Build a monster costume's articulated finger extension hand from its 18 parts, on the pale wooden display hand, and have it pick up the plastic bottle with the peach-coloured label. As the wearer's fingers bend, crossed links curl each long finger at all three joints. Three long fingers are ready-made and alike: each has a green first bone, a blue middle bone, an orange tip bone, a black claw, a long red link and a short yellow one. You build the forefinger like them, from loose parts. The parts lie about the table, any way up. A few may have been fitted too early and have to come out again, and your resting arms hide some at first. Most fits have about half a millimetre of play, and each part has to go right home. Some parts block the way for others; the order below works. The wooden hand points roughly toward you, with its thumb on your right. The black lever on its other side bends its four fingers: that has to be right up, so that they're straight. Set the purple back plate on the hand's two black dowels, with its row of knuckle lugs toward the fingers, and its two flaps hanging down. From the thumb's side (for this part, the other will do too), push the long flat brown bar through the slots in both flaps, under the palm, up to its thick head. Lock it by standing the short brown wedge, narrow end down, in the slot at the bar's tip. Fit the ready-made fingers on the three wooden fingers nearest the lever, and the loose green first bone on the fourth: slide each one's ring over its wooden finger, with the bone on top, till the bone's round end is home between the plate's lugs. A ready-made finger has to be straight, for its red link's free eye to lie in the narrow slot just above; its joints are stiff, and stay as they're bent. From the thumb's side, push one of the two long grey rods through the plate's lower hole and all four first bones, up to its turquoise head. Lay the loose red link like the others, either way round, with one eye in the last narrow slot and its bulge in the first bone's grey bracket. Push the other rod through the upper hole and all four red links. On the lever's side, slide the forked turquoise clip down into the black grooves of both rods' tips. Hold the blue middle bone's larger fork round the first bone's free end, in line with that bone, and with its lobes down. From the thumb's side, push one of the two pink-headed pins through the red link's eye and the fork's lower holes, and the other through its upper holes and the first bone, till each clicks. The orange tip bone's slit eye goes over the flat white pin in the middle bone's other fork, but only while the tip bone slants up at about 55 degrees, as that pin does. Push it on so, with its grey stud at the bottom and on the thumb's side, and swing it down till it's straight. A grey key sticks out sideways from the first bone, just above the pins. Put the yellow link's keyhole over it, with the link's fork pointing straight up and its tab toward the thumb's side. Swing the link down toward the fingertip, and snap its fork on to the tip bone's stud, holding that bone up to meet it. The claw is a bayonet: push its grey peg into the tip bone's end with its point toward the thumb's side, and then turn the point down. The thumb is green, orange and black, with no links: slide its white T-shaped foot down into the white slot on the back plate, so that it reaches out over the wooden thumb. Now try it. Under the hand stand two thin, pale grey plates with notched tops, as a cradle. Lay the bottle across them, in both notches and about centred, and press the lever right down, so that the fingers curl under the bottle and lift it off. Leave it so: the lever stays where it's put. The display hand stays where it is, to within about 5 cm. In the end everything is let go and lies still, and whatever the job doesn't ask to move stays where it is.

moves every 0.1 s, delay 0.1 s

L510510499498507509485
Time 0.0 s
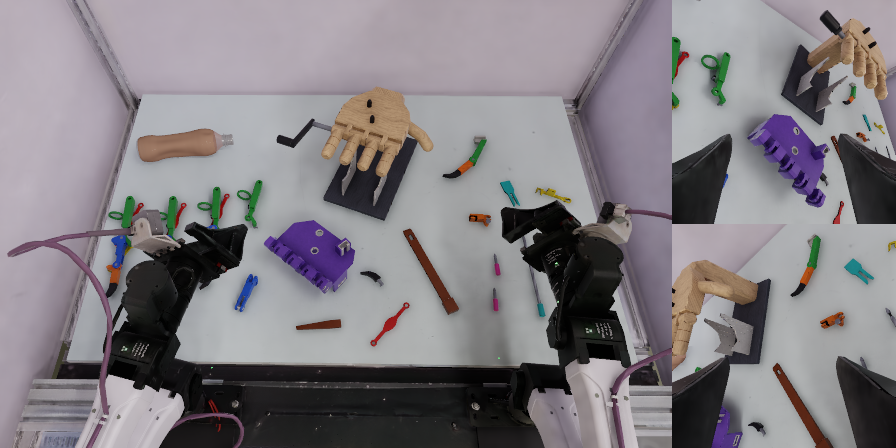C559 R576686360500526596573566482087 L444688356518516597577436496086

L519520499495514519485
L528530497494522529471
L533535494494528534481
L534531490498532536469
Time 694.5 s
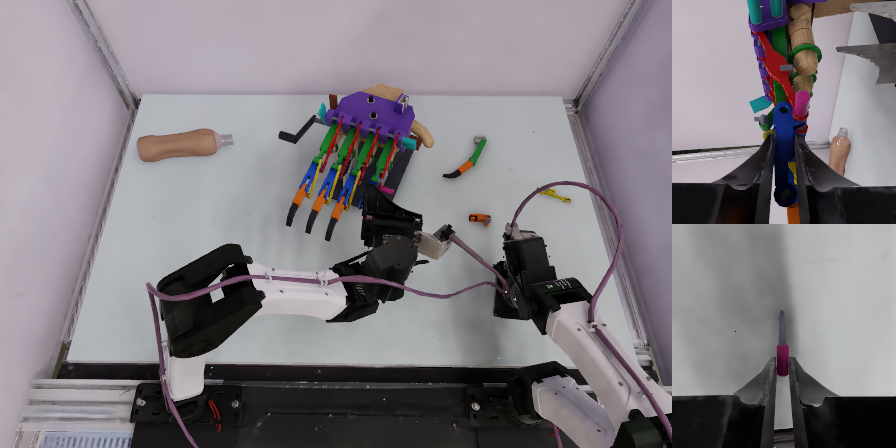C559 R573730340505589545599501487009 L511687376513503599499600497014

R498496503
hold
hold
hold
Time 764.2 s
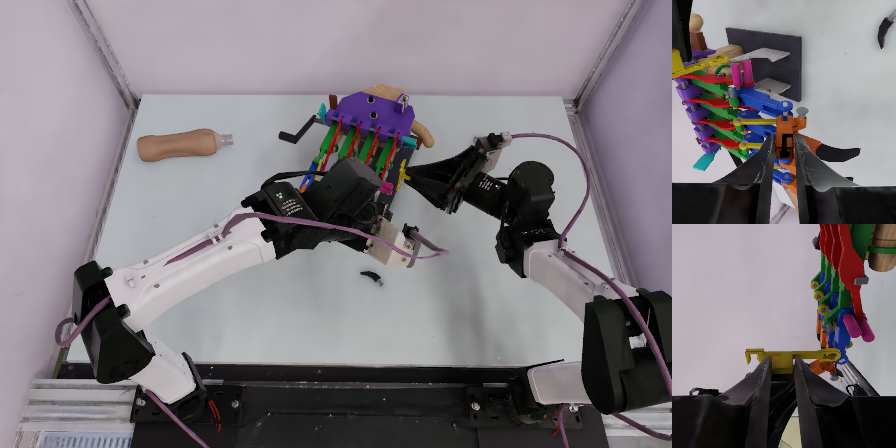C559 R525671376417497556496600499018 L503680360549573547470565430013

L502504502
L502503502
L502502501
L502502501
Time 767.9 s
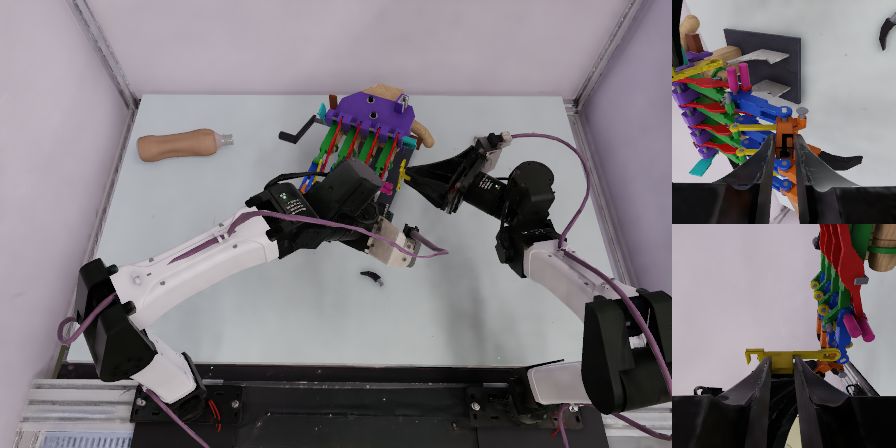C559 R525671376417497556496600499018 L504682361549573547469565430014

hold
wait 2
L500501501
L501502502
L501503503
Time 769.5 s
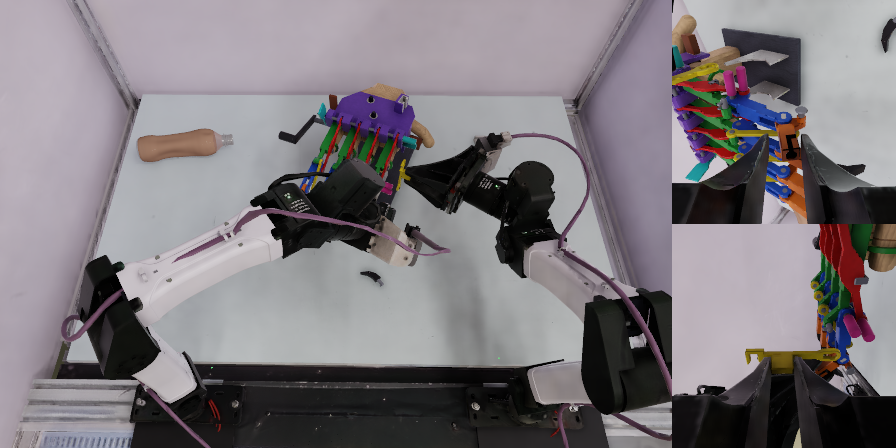C559 R525671376417497556496600499018 L504684363548574547469565430023

L499497499513500494500
L499490497516500492500
L499482498519499489500
L500482498519499489500
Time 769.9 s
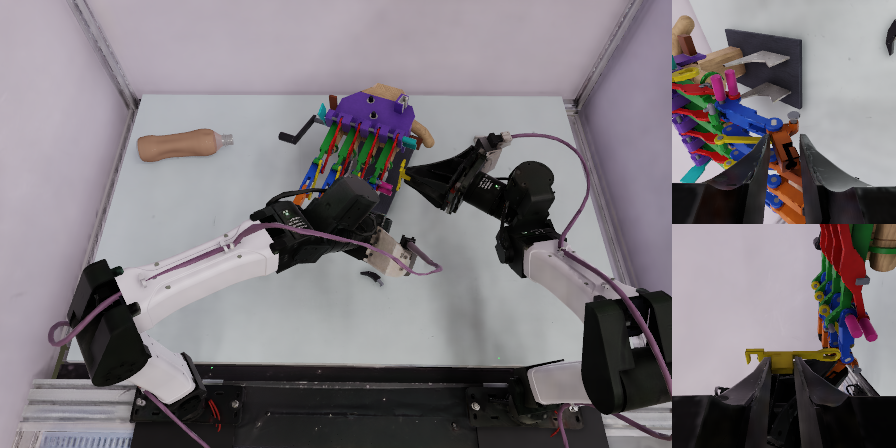C559 R525671376417497556496600499018 L504689362551569552471571436022

L500483499519499490500
L501483499518499490500
L501483499518499490500
L501483499517499490500
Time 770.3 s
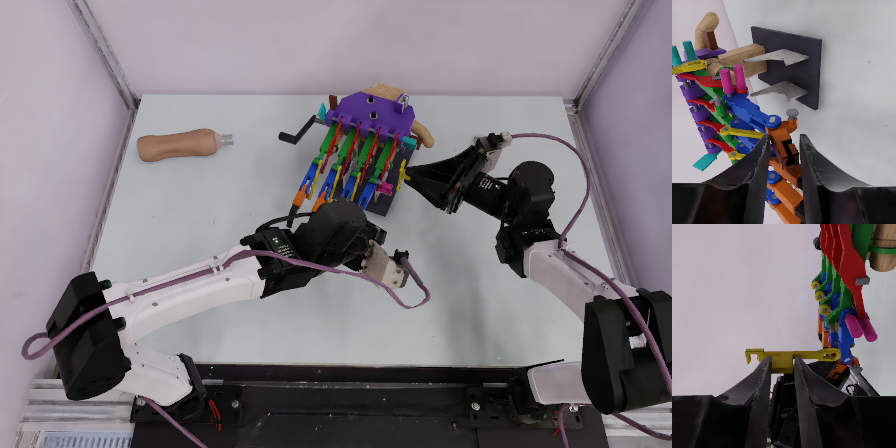C559 R525671376417497556496600499018 L503690362555557561475581447022

L501483499517499490500
L501484499517499490500
L501484498517499490500
L501484498516498490500
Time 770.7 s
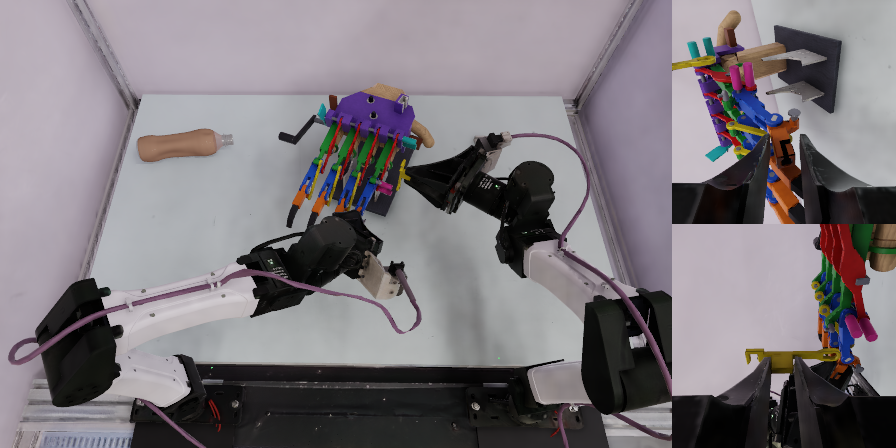C559 R525671376417497556496600499018 L503690362559544568481589459021

L501484498515498491500
L501485497514499491500
L500485497514499491500
L500486497514499491500
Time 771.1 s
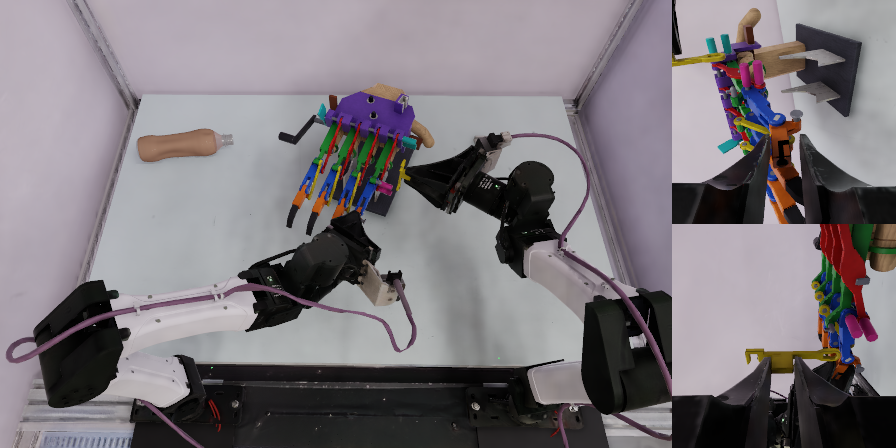C559 R525671376417497556496600499018 L503691362560532573486594470021

L500486497514499491500
L501487497513499491500
L501488498513499491500
L502490498512499492500
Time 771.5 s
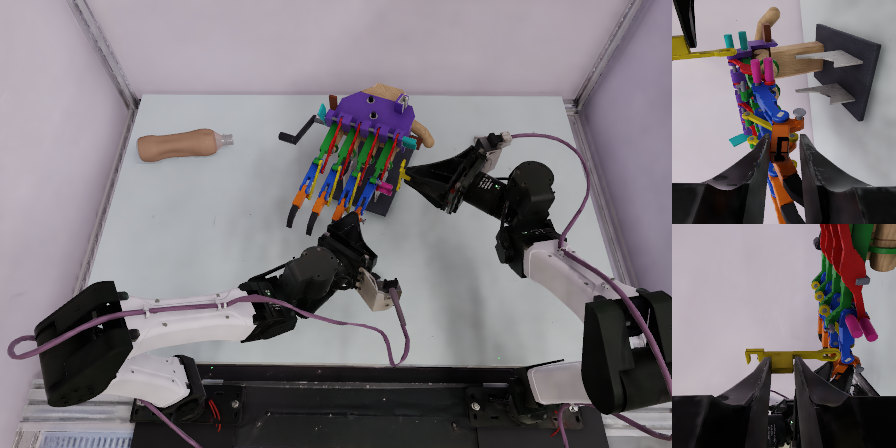C559 R525671376417497556496600499018 L503690361562520576491598481021

L502491498512499492500
L502491497512499493500
L502492497511499493500
L501492497511499493500
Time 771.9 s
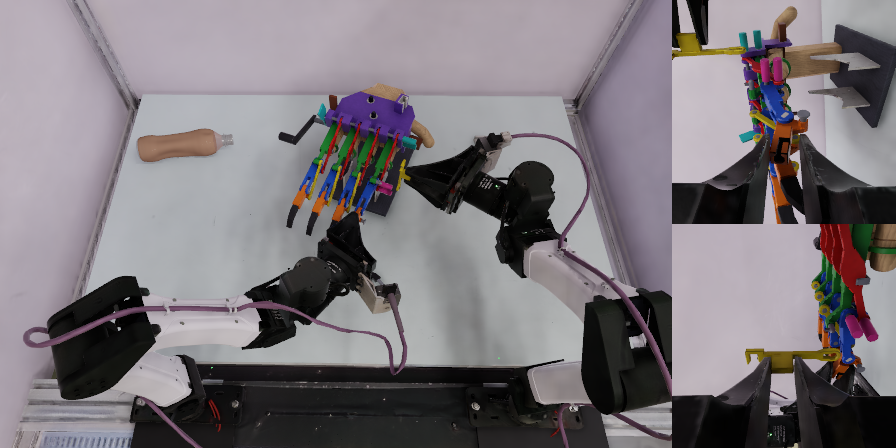C559 R525671376417497556496600499018 L503691362563509577496600491021

L501494498509500494500
L502497498507500494500
L502497498505500496500
L501497498503500497500
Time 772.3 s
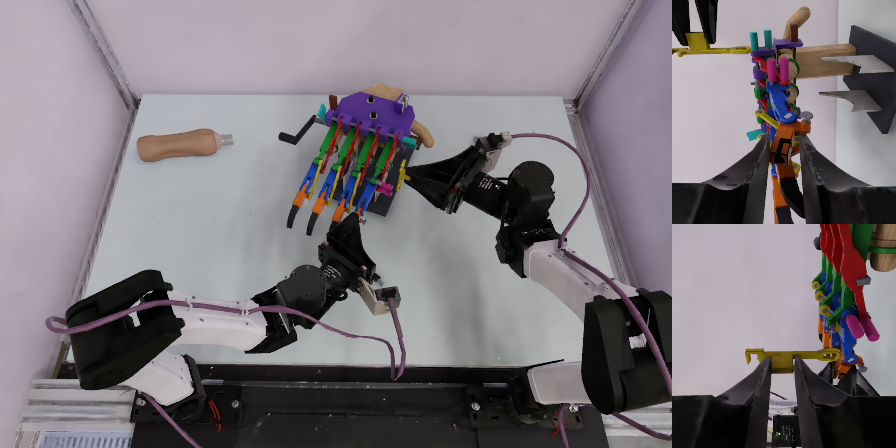C559 R525671376417497556496600499018 L503691362563501578500600499021

L500496498
L500497498
L501497497
L501497497
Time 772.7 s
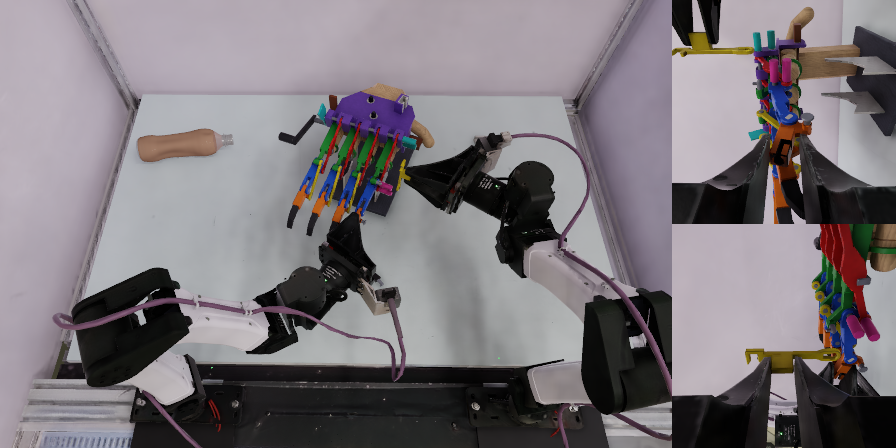C559 R525671376417497556496600499018 L503691362563499578501600500021

L500498498
L501498498
hold
hold
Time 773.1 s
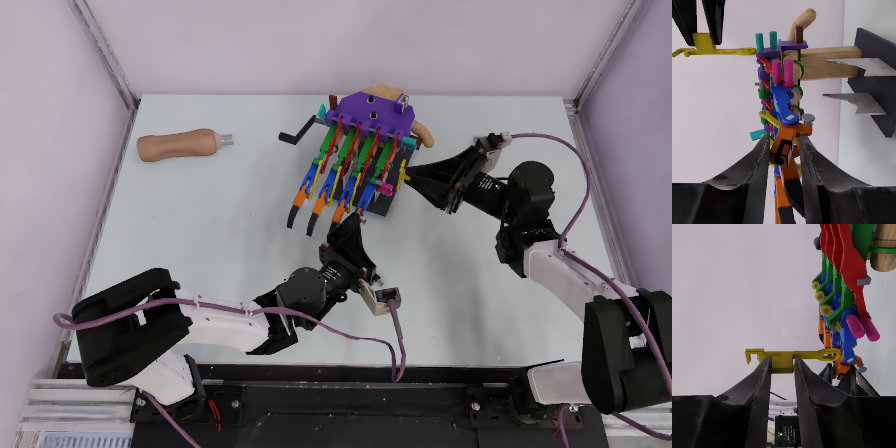C559 R525671376417497556496600499018 L504690361563498577502600500021

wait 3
L500499501497500501500
L500499500495500502500
L500499500492500503500
L500496501491500503500
